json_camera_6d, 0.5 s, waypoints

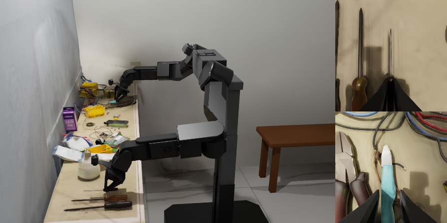R -323 -80 2427, -48 85 21, -41 -43 80, 32. L -227 288 1433, -47 84 26, -10 -34 93, 10. Base. Camera 787, 0 -94 -34
{"right": {"position": [-0.323, -0.080, 2.427], "rotation": [-0.777, -0.296, -0.555, -0.411, -0.428, 0.804], "gripper": 0.032}, "left": {"position": [-0.227, 0.288, 1.433], "rotation": [-0.878, -0.413, -0.243, -0.098, -0.341, 0.935], "gripper": 0.010}, "base": [0.000, 0.000, 0.000]}

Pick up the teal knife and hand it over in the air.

{"right": {"position": [-0.325, -0.070, 2.430], "rotation": [-0.778, -0.289, -0.558, -0.419, -0.423, 0.803], "gripper": 0.033}, "left": {"position": [-0.227, 0.298, 1.434], "rotation": [-0.875, -0.416, -0.246, -0.101, -0.341, 0.935], "gripper": 0.000}, "base": [0.000, 0.000, 0.000]}
